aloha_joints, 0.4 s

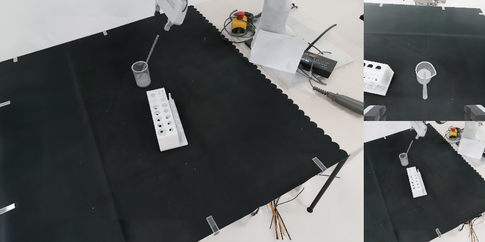R joints -9 -10 1 -154 3 172 35, 490 -69 279, 47 -6 -88, -2 -100 6, 78. Camera 763 700 748, -23 -55 -81, -90 44 -4
[-0.159, -0.174, 0.026, -2.690, 0.049, 3.009, 0.607, 1.00]

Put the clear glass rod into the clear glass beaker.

[-0.143, -0.176, 0.011, -2.702, 0.046, 3.024, 0.609, 1.00]
